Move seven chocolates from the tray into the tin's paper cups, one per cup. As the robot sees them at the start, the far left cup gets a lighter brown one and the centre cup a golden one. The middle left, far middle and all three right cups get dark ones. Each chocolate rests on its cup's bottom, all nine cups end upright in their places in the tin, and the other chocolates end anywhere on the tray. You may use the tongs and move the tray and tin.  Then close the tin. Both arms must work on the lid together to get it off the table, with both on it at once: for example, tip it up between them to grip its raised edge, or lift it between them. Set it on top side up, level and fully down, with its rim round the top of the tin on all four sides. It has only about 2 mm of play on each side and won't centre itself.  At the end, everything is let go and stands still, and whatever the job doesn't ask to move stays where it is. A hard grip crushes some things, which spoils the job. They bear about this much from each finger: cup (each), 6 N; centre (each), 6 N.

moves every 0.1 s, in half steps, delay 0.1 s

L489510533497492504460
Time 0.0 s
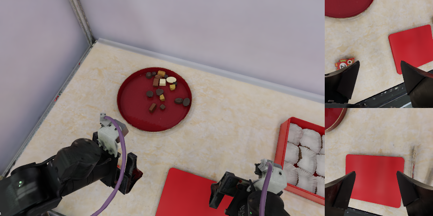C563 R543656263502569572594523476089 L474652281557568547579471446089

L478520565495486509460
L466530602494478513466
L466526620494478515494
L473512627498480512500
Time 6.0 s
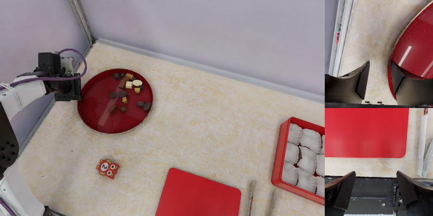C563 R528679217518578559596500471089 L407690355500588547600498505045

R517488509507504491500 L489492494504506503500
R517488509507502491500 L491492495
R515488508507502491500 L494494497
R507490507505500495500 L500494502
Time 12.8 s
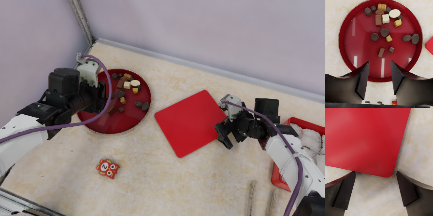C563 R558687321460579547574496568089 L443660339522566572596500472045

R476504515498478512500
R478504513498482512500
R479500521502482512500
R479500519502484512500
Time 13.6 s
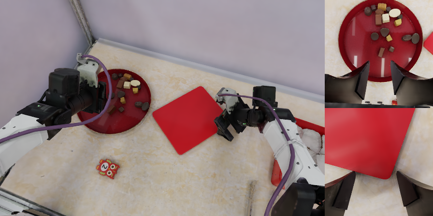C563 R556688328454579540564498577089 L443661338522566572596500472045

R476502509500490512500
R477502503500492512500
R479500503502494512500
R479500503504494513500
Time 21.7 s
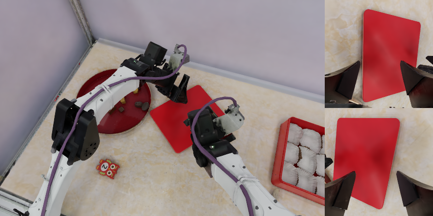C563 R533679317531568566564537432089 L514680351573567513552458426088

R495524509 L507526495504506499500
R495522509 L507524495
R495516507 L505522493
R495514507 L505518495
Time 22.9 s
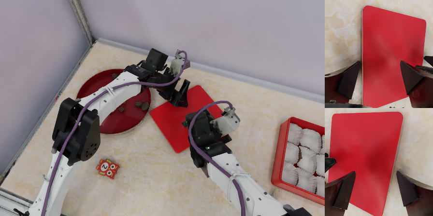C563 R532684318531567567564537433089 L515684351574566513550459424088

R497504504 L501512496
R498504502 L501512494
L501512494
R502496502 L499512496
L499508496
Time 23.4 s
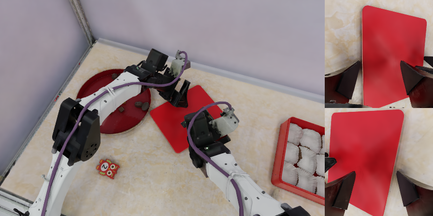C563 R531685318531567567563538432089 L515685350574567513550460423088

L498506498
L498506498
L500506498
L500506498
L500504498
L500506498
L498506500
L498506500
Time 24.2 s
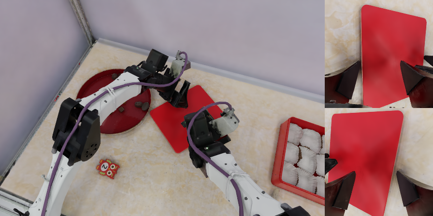C563 R532685318532567567563538432089 L515685350574566512549459423088

L498506500
L498506500
L498506500
L498506500
L498504500
L498504500
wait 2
R500500500500502500460 L500504500498498500460
R500500500500502500460 L500502500498498500460
R500500500500502500460 L500502502498498500460
R483486516507498507482 L511502481492504499484
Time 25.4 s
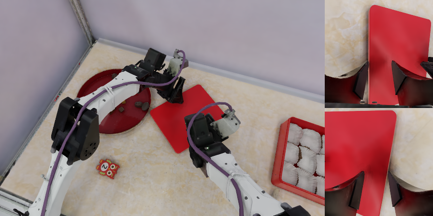C563 R534686316535569564563533430047 L513685353573566516551462423046

R483486518509498507487 L515502478492504499488
R478482523511496510500 L518502472492506499495
R478480525513496510500 L518502472492506499500
R476480525513496510500 L518502472492506499500
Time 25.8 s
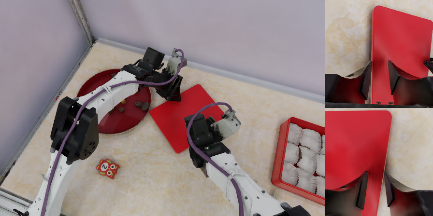C563 R535687315537569562563530429035 L512685354573567517552462424035

R476480525513496510500 L518502472492506499500
R476482525513496510500 L518502472492506499500
R478480525513496510500 L518502472492506499500
R476480525513496510500 L519502470492506499500
R476480525513496510500 L519502470492506499500
R475460529515496510500 L518480472492506497500
R477438533517496511500 L520458475494506497500
R477428531517496511500 L520448475494506497500
R477418531517496511500 L520438473494506497500
R477404529517496511500 L519430470494506497500
R480392525515498510500 L517424468492506499500
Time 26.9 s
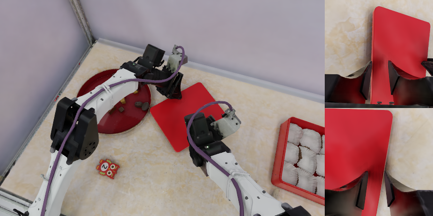C563 R535686315537569562563530429035 L513682355573566517552463423035

R480378523517498511500 L515420466492506499500
R482366524517498511500 L515418466490506499500
R481380519517498511500 L514446462488506500500
R481400517517498511500 L512466459488506500500
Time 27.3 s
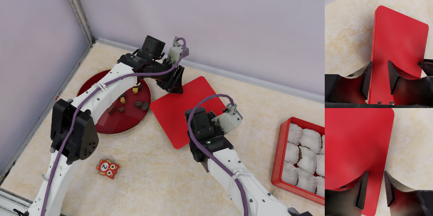C563 R534678316536570562563530429035 L513670356574565519552464423035

R481420517517498511500 L513490457486506502500
R481432517517498511500 L511500457486506502500
R483432518517498509500 L512500459486506502500
R483430520519498509500 L514498462488506500500
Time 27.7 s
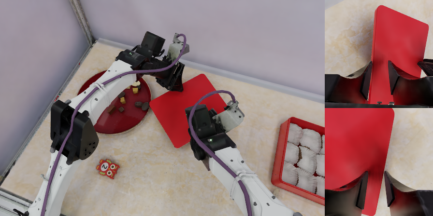C563 R534676316536571561564529429035 L513670356573565518552463423035

R483432520519498509500 L514496464488506500500
R482438524519498509500 L515494468490506499500
R482448526519498509500 L515494470490506499500
R482456528517498509500 L517492470492506499500
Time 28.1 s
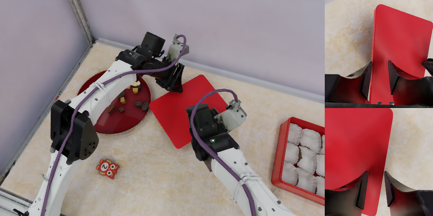C563 R534673315536570561564530429035 L513670355573566517552462423035

R482456528517498509500 L517492470492506499500
R478468525514484512500 L518494462492498497500
R477482521511470518500 L521496455492488497500
R482482524511458518500 L520494450495478495500
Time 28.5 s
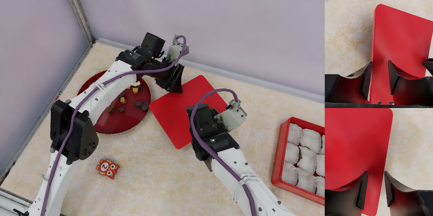C563 R534674315534572561566529430035 L511675354571569517555462426035

R490480527513454518500 L529464454500472490500
R491478533518450517500 L539434469511470483500
R483480534518446517500 L545414483517468478500
R472494526513442518500 L546410489520466475500
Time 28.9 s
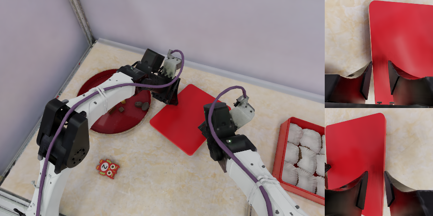C563 R540673316524573564572530438035 L508681347563574522567461437035

R464506521507440517500 L548414493520464475500
R461508520507436517500 L549416495520464473500
R456508522506434517500 L551414500522464473500
R451516517503434519500 L552412504525464471500
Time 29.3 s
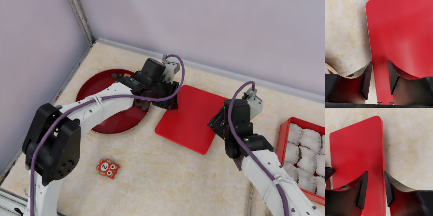C563 R547671321510570571582534454035 L507682341556575534579463452035

R448526508499432518500 L551406512529462470500
R447542502493432519500 L551402522533460469500
R447564492487432518500 L550398530536458465500
R458604471478444511500 L535426548536462473500
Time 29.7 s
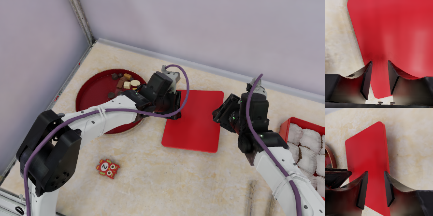C563 R542666327485564576587545479034 L515681331557573539581458460034

R490630456474464500500 L493468570531460482500
R509636451472478496500 L471498587528462492500
R517634452475488494500 L465510586525466496500
R520634450475492494500 L469512584525470496500
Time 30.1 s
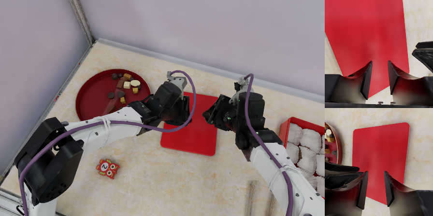C563 R539671327473563573588547491034 L519680329558569544581455463034

R520632450473494494500 L469516582525474498500
R520626450473496494500 L466522578522474499500
R521620453473496492500 L466518576522476501500
R522614451473498492500 L466510576522476501500
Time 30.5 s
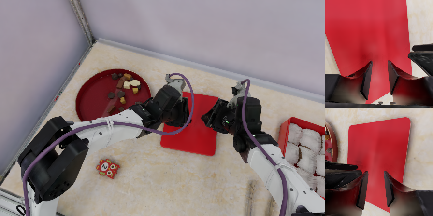C563 R538677327472563572588548493034 L519685330558567546581454465034

R522614451473498492500 L468506576522476499500
R522616447473498494500 L466508576522478501500
R522618447473498494500 L467512574520478501500
R522614447471498494500 L465512572520478503500
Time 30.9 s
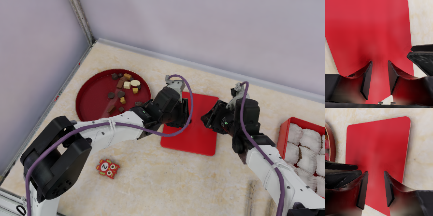C563 R538679327472562573588548493034 L520686331559566547581453464034

R522606447471498494500 L461512569518478503500
R520600446471498492500 L460512567517478505500
R520596446473498492500 L458514566517478507500
R520596446473498492500 L458512566515478506500
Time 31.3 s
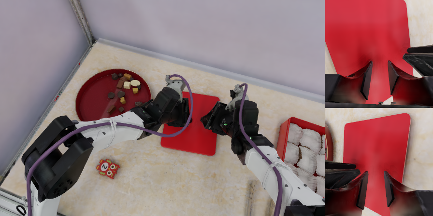C563 R538681327472562573588548493034 L520685331560564548580453464033

R520598446471498494500 L458512566515478506500
R520588450473498494500 L458512560515478506500
R516568460477498494500 L465512547511482508500
R512566459477500494500 L474514526509488509500
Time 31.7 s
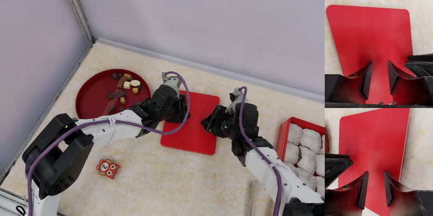C563 R539684325470564571588547495034 L517685338557561555582453467033

R512566461477502494500 L484514512505492509500
R514566462477502494500 L488514502501496508500
R514564462477504494500 L490514497499498508500
R512564461477504494500 L493512493497500506500
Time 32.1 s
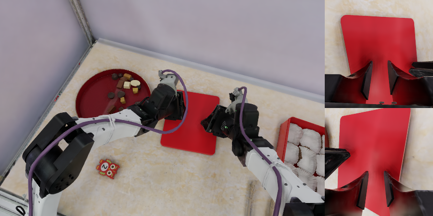C563 R539684325470563571588547495033 L516685341554560559584455468033

R514566462477504494500 L495512491497500506500
R512566461477504494500 L496512489495502505500
R514566460475504494500 L496512489495502503500
R511550469479504495500 L499496496
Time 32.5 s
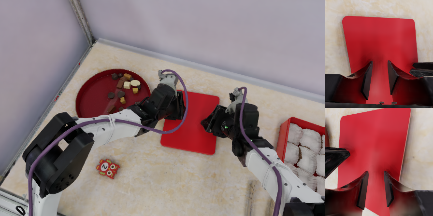C563 R539684325470563571588547496033 L515685341554560559584456468033

R507534479483504495500 L500480500498500502500
R504520486484502498500 L496456501
R503506496488502498500 L491430503
R503486496488502498500 L467404503500500502500
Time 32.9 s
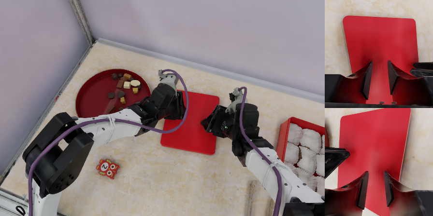C563 R539684325470564571588547495033 L515685341552562559585458469033

R502468498490502499500 L445378504504500503500
R511436496492502497500 L410374507509498505500
R521404497 L394370508517500505500
R548370491501506494500 L384378507523500508500
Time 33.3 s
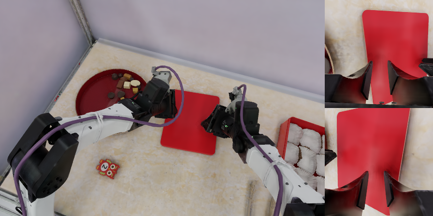C563 R539684324470568566588546493033 L503682339544570556590465473033

R573336487505508493500 L383388509525502508500
R605328477510510487500 L385396509527502510500
R622336472513510484500 L385400511527504510500
R630378457509510481500 L385400511529504510500
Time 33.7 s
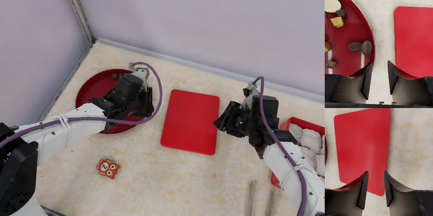C563 R554670320477572565590541486033 L478676338533573559594479474033

R631418447503510480500 L385400513529504510500
R630442445501508478500 L385402513531504511500
R630452441499508478500 L387404513530504513500
R631456439499508478500 L393408512528506512500
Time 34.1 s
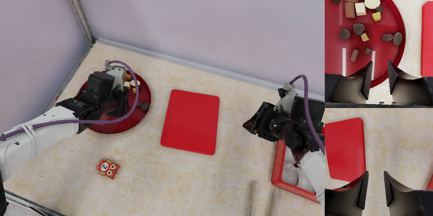C563 R576665312487576564592533479033 L455672337523574563596492475033

R631456437499508478500 L401412511529506510500
R631454439502508476500 L443420514526508504500
R631454439502508476500 L482430513523510497500
R631452439502508474500 L516434517522510491500
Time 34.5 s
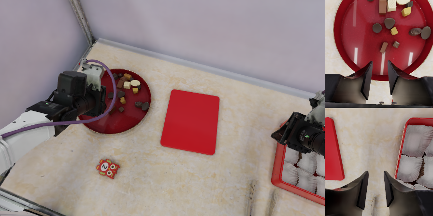C563 R598666303498579561593524472033 L439668337514573566597502476033

R630450441500506474500 L526436518520510489500
R632448443500506472500 L526436518520508487500
R635444450502506472500 L528436518520508485500
R638450456503506470500 L525438520520506485500
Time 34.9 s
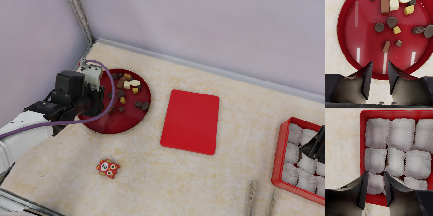C563 R618666292508581558593515467033 L439667337515573567597503474033

R640464458502508472500 L523446520518504487500
R629490461500508476500 L517464519513502492500
R619508463497506477500 L514480514507502495500
R581496484501504482500 L508490511
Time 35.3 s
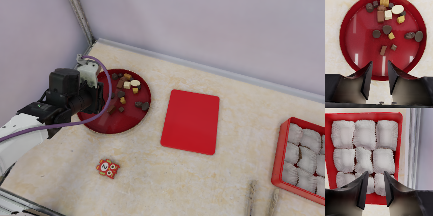C563 R638668282518582554592506461033 L442662338520568571596501472033

R552474506507500483500 L503494509
R529452523511498483500 L501500506
R520444529513498484500 L498506502
R518444529512498486500 L498508500
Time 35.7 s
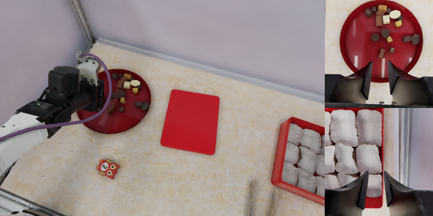C563 R643672279520583552592503461033 L443660339521566572596500471033

R516446527512500488500 L498508500
R513450524512500490500 L498508500
R506466517507500493500 L498508500
R499478508 L498508498
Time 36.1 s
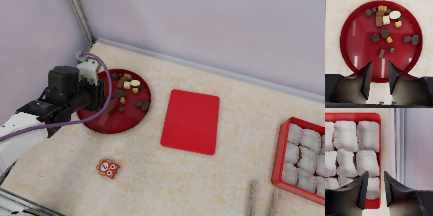C563 R645667282523580555592501461033 L443660340521566572596500472033

R498484502 L496508497
R498486500 L496506497
R498488498 L496504497
R498490498 L496504497
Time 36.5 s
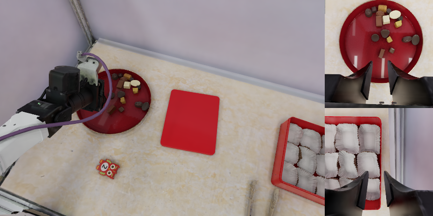C563 R645666283523580556592500462033 L443660340521566572596500472033

R498492498 L496504497
R498496498 L496504497
L498504498
R498504498 L498504498
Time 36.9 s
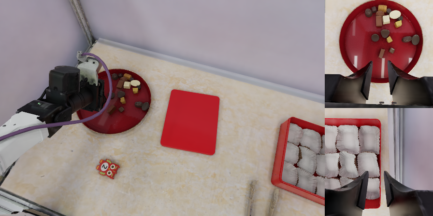C563 R645665283524579556592499462033 L443660340521566572596500472033

R498504498 L498504498
R498504498 L498502498
hold
hold
hold
